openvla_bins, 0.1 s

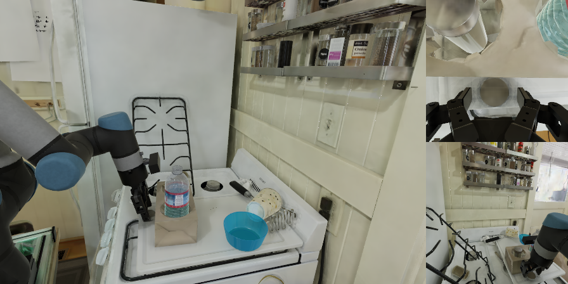R -201 207 697, 20 92 35, 21 31 -93, 64. Camera 513, 5 -95 -31

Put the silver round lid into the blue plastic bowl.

128 128 128 128 128 128 192
